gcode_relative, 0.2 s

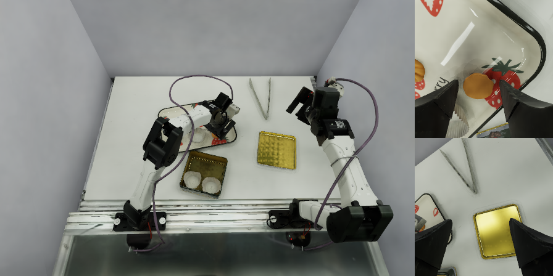R 345 -316 260, 81 -18 -55, -40 -87 -30, 83. L 392 -8 25, 27 -25 -93, -69 -72 -1, 57. Camera -169 45 952, 50 -1 -86, -1 -100 0

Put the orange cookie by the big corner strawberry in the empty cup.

T2 G91 G1 X0.2 Y-0.8 Z0.8 A0.0 B0.0 C0.0 S57.9
